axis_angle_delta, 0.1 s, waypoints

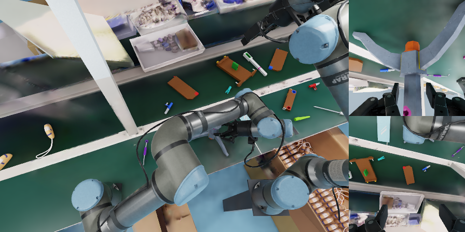R 448 -218 549, 27 30 -92, -56 82 10, 88. L 306 -160 116, 23 79 -57, -97 26 -3, 52. Camera -80 39 1008, 46 1 -89, -1 -100 -2

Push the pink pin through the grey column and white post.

right position: 0.0 0.0 0.0
left position: -0.4 -1.2 0.7; rotation: -0.94 0.10 -0.33 0.5; gripper: 5.5
